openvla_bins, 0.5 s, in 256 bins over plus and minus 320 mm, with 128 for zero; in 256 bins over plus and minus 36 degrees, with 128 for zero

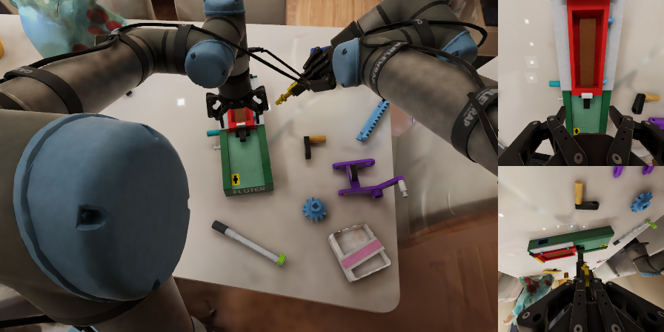R 111 -179 708, -70 46 54, 4 78 -62, 11. L -23 -110 806, 9 59 80, 99 -13 -1, 87. Camera 758, -8 -46 -88

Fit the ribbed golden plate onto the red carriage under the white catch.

128 128 128 128 128 128 0 112 117 136 137 151 134 254
